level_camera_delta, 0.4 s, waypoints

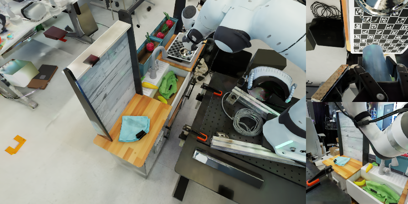R 280 706 1034, 29 77 57, -91 5 40, 44. Camera 854, 0 83 56, 100 0 0

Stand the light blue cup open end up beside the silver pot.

R514538525501500500460
